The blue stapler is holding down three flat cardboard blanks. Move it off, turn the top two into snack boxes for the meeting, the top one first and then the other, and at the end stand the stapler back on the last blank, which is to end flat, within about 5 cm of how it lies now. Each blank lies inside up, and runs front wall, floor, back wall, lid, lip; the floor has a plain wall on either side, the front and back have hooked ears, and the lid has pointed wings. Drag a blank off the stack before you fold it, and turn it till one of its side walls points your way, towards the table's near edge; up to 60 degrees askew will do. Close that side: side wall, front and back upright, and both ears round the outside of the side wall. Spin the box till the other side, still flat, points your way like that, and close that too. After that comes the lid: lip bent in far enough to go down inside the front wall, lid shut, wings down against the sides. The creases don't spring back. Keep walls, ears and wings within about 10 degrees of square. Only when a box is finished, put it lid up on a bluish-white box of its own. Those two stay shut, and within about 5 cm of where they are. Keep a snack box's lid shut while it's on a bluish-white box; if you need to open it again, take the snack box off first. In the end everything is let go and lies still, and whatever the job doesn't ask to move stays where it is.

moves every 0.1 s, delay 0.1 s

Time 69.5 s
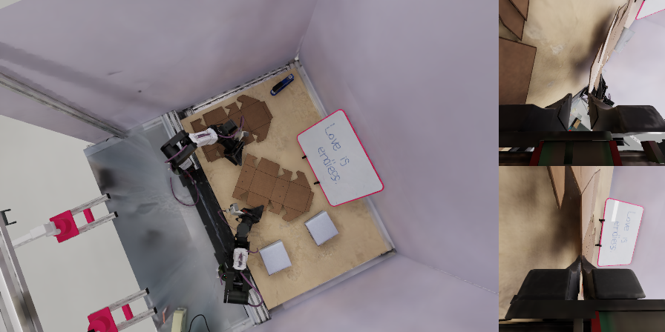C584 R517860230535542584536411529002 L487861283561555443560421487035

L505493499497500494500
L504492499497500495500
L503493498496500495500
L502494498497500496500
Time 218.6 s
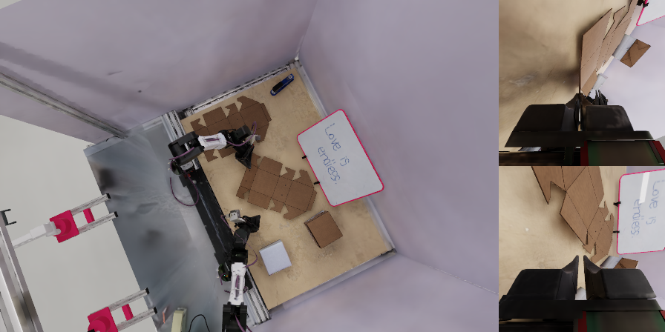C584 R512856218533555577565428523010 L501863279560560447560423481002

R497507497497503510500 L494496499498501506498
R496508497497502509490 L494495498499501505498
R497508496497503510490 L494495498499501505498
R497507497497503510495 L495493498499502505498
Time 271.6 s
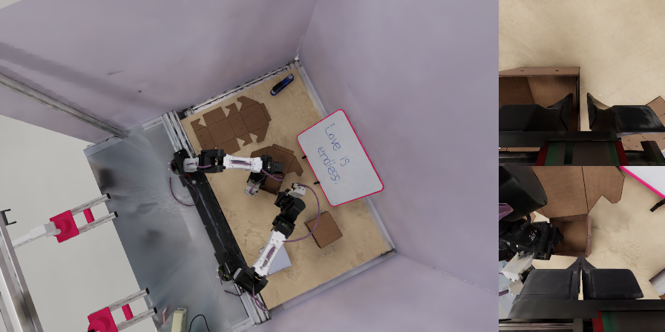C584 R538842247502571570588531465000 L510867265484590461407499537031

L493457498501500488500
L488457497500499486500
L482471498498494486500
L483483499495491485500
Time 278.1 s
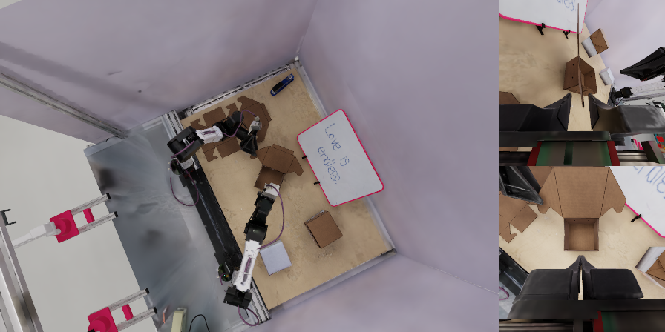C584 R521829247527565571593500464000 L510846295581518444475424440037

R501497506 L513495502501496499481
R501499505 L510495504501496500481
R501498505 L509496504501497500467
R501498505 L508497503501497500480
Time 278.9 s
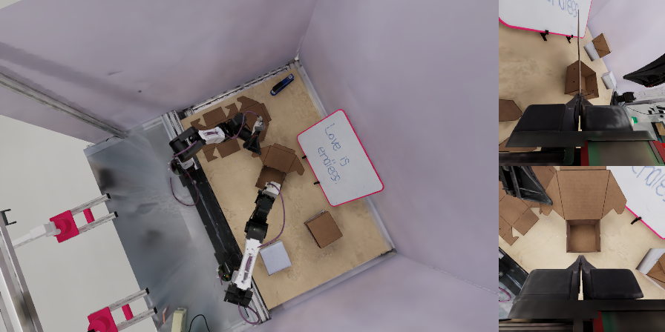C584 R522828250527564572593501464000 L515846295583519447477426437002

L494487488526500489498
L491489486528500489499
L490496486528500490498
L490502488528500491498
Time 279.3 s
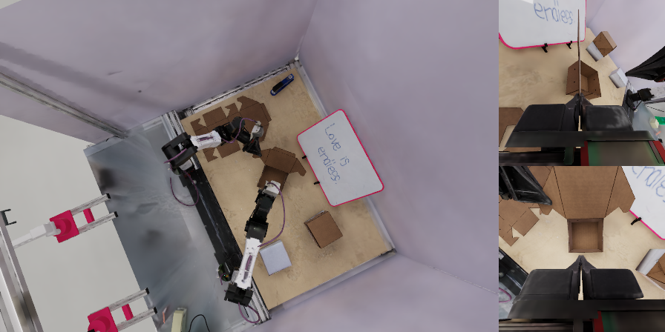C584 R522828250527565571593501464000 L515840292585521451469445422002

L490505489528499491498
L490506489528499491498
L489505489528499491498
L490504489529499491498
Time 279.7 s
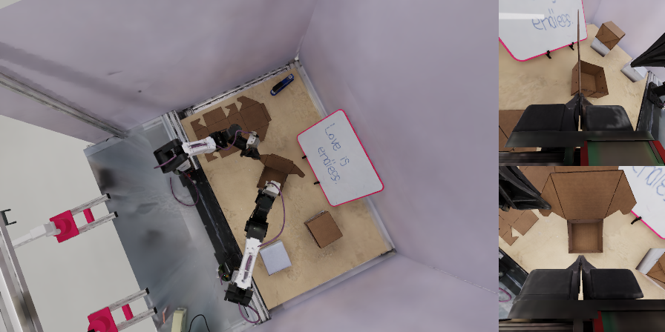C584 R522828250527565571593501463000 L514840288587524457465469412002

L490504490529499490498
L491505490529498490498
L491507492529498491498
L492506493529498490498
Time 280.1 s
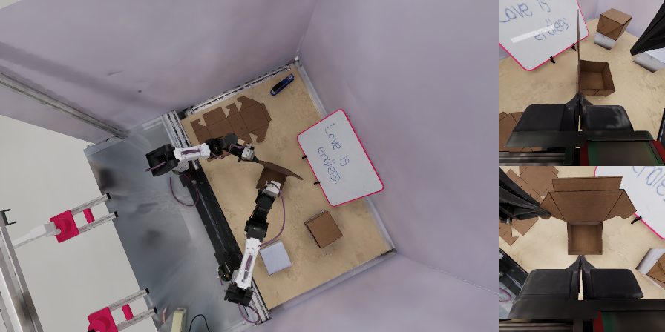C584 R522828250527565571593501463000 L512839284589526462463492408002

L493505494530498489498
L493505495530498488498
L494505495530498487498
L495504496530497487498
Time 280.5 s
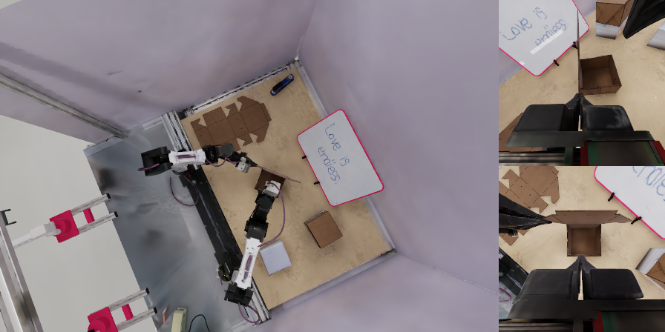C584 R522828250527565571593501463000 L510841279590528468462518409002

L495504497530497487498
L494505498530497487498
L494506500530497487498
L494507500530496487498
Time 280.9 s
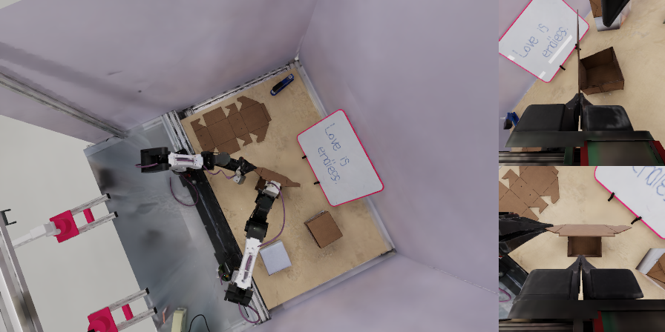C584 R522828250527565571593501463000 L508843275593525474465548420002

L496505503523496490498
L497505504521496491498
L496505505519497492498
L495506503520497491498
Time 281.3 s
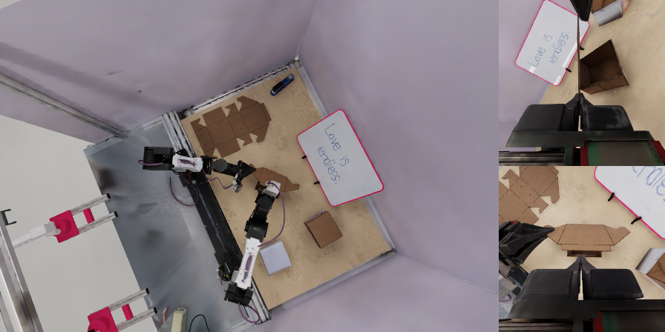C584 R522828250527565571593501463000 L508845273595522479470566432002

L494507500520498491498
L494506500520498491498
L494505501517497492498
L494503503512497495498
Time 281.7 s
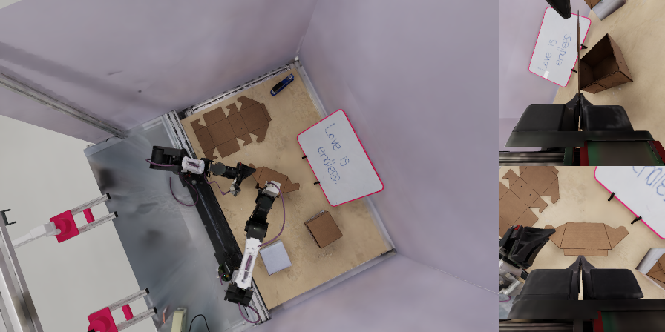C584 R522828250527565571593501463000 L508847272597518482475579444002

L494501505508498496498
L494500505505498498498
L495500504504499498498
L496500504503499499498
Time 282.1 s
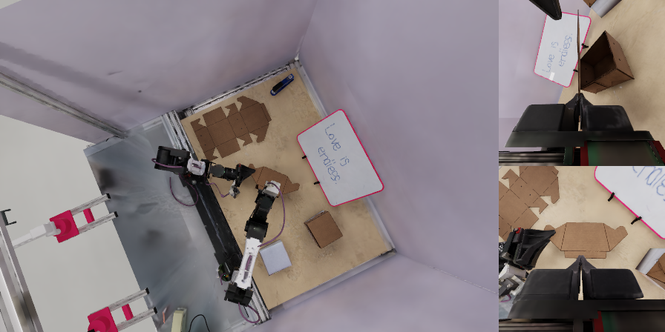C584 R522828250527565571593501463000 L507848271597517484477583450002

L496500503
L496499503
L497499502
L499499502
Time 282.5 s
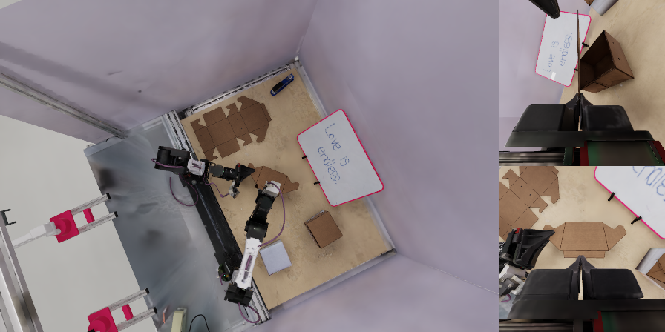C584 R522828250527565571593501463000 L506848272597516484478584451002

L499498501
hold
hold
hold
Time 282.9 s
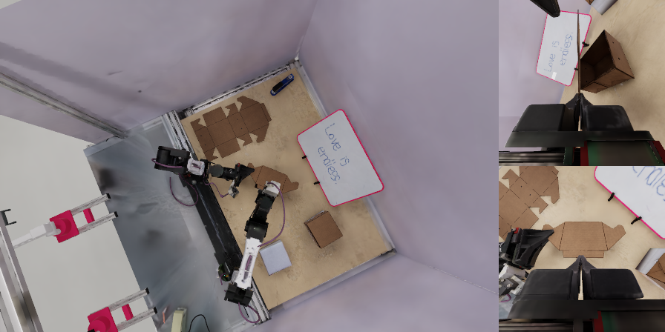C584 R522828250527565571593501463000 L506848272598516485479585452002

hold
L500502500
L500502500
L500502500
hold
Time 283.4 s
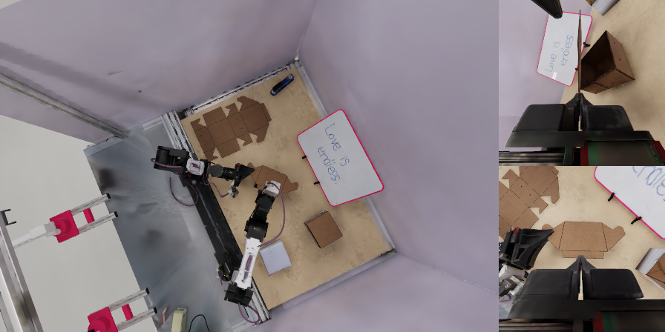C584 R522828250527565571593501463000 L506848272598516485479585452002

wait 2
R502508500500501500500
R505517499500502500500
R504523498
R504530496
R503530494
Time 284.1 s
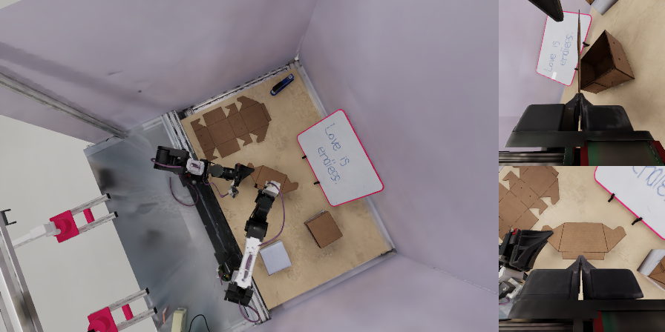C584 R522830250528564571593501463000 L506848272598516485479585452002

R502527494
R502527495
R503528495
R504525499
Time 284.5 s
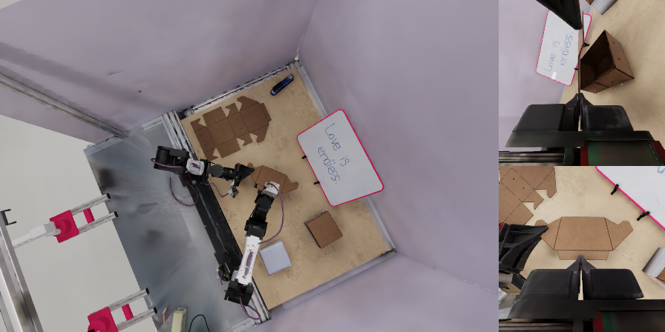C584 R522838249528565571593501463000 L506848272598516485478585452002

R506522503
R508518509
R510514512
R508509509
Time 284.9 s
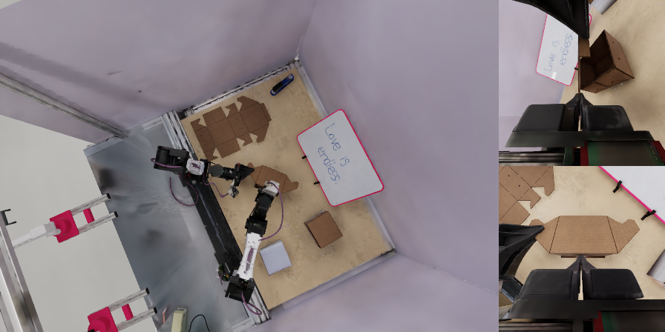C584 R522843251528565571593501463000 L506848272598516485478585452002

R507501507
R505495504
R505494503 L501499498
R502492494 L501499499
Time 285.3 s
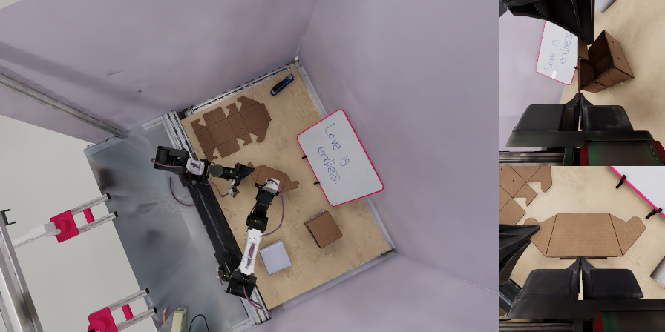C584 R523846252527567569593501463000 L506848273598517486479585452002

R498491485 L501499499
R495484481 L501498498
R493477476501501499500 L501499499
R497466483498501500500 L501499499
R499464487493501502500 L501499499
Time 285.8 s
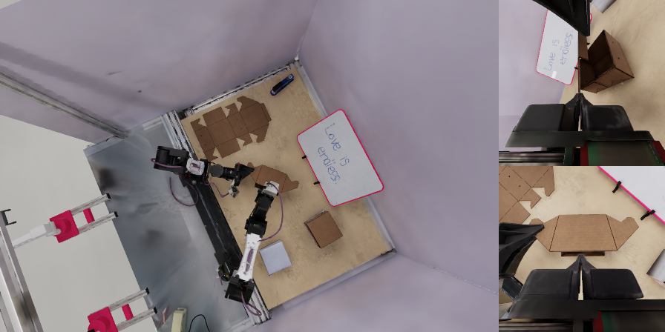C584 R522842250528564571593501463000 L506848273598517486479585452002

R504472500491501503500
R506483507490501503500
R507505506488501504500
R503520498486501505500
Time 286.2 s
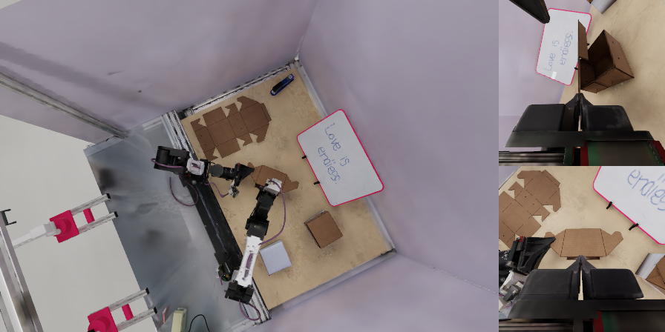C584 R524825255529562573593501463000 L506848272598517485478585452002

R503520495488501504500
R503513497491500503500
R505508501493501503500
R505509502494501502500
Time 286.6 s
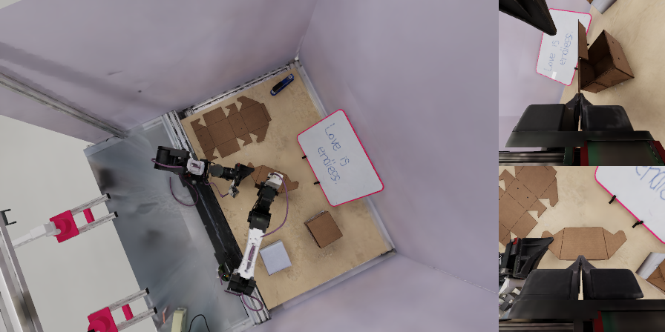C584 R524829257527569568593501463000 L506848272598516485478585452002

R505510500493501503500
R504511498494501503500
R505509498494501502500
R505509498494500502500
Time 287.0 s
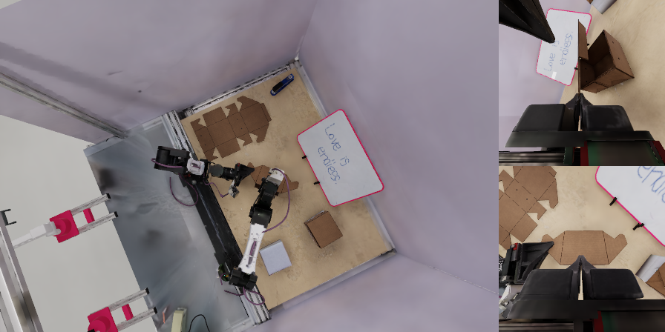C584 R525829261526570566593500463000 L506848272598516485478585452002

R504508496495500502500
R503508494495500502500
R502509491495500502500
R501508491496500502500
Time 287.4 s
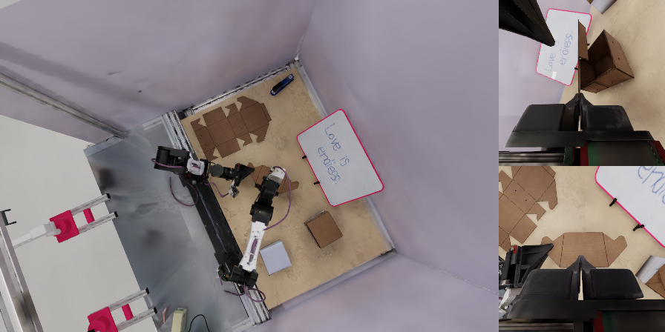C584 R526830262526571565593500462000 L506848272598516485478585452002

R501507492496500502500
R501507492496500502500
R501507493496500502500
R500505495
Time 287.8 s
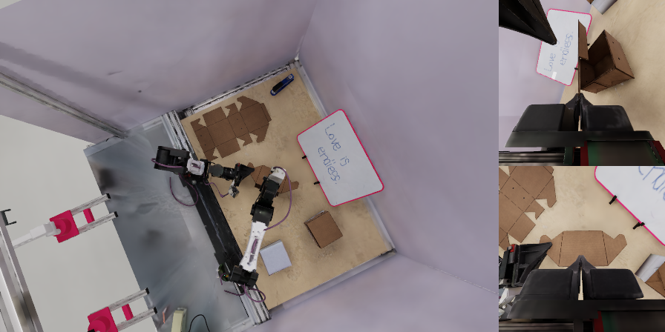C584 R526830261526573564592500462000 L506848272598516485479585452002

R499503498
hold
hold
hold
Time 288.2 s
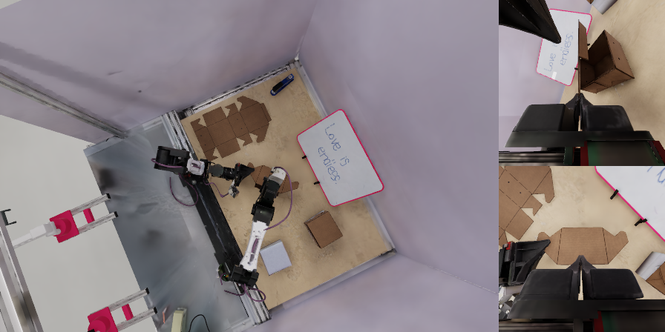C584 R526832259525575562592501462000 L506848272598516485479585452002

hold
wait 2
R497500491504500498500
R494500482507499497500
R491500473509499496500
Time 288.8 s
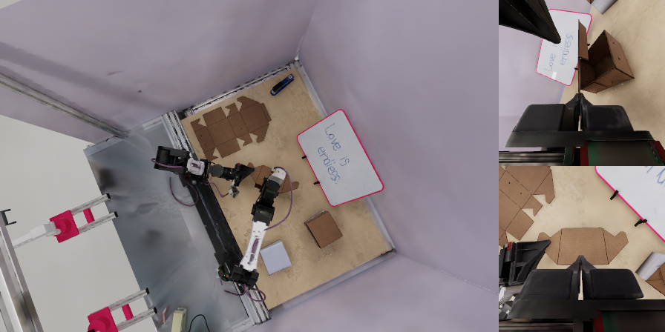C584 R526833259525575562592501462000 L506848272598516485479585452002

R491489472513499494500
R495481485515499493500
R498484495514499494500
R500497502510499495500
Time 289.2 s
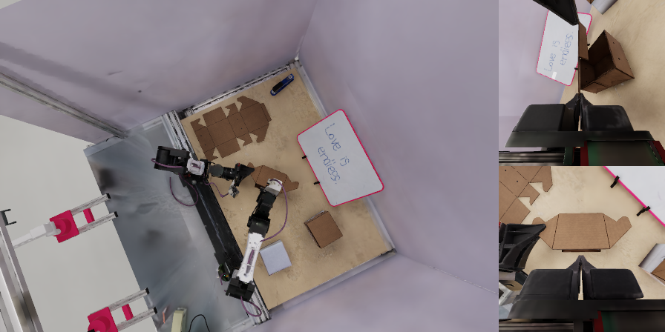C584 R523835249526571566593501462000 L506848272598516485479585452002

R501510502506499497500
R500516500504499497500
R500515500504499497500
R500514503504499497500
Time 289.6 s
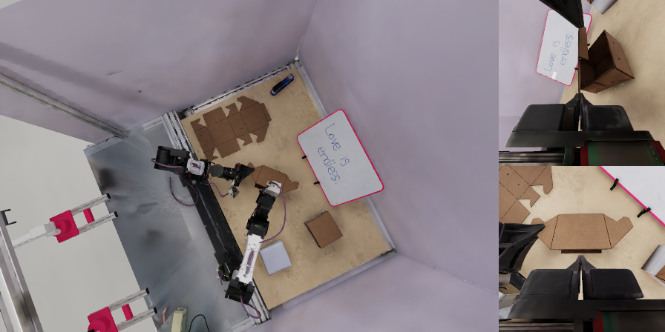C584 R523838249527568568593501462000 L506848272598516485479585452002

R501514505504499498500
R504510512504499498500
R506510517503499498500
R506509517
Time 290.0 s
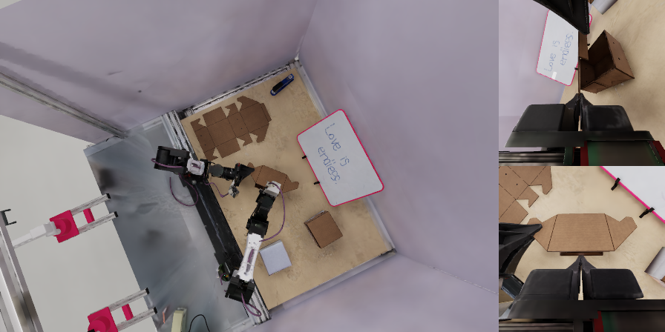C584 R523842250527567569593501462000 L506848272598516485479585452002

R507503517
R506493515504499497500
R505489512505499497500
R504490508504499497500 L500500497
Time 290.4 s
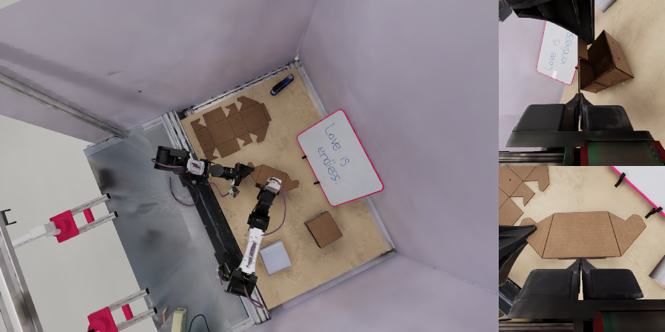C584 R524846253527568568593501462000 L506848273598516487479585452002

R503490506504499498500 L500500497
R498488495504499498500 L500500497
R494486484504499498500 L500500497
R493479480503499498500 L500500497
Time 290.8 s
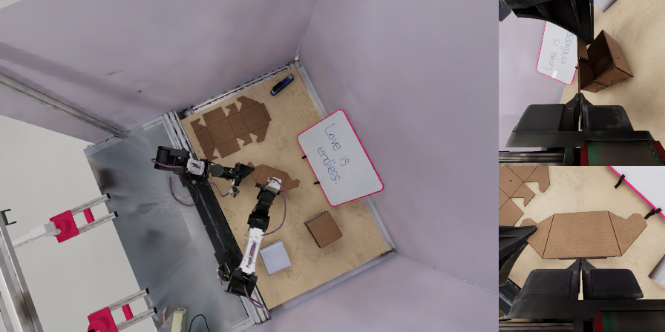C584 R524846252527568568593501463000 L506848273598516486479585452002

R492471479503499498500
R496461490501499499500
R498460495497499501500
R503465508495499501500
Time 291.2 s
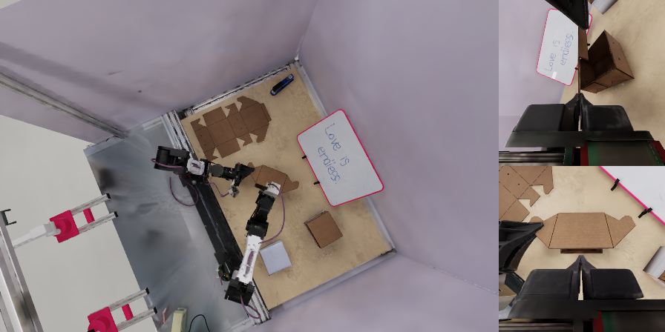C584 R523838249527566570593501463000 L506848273598516485479585452002

R505477514494499502500
R506499513491500503500
R503514503489500503500
R502514501491500502500
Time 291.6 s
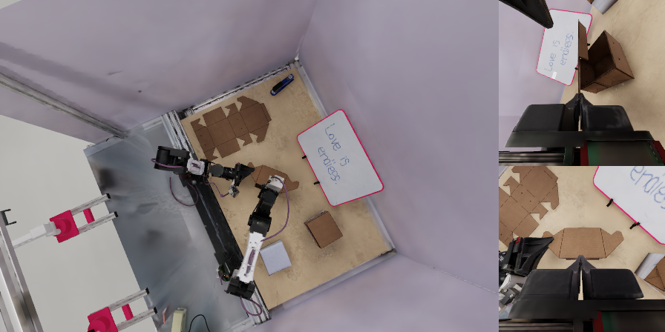C584 R525826255527566570593501463000 L506848273598516485479585452002

R503507502494500501500
R504501507496499501500
R505501508497499501500
R504503505497499501500
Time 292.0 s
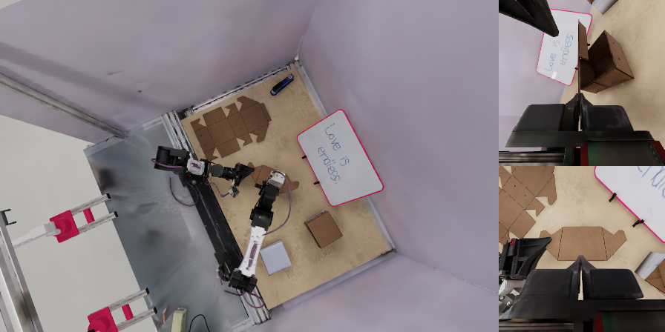C584 R526829257525571565593501463000 L506848273598516485479585452002

R504505504497500500500
R503504504497499500500
R503503505
R502502503
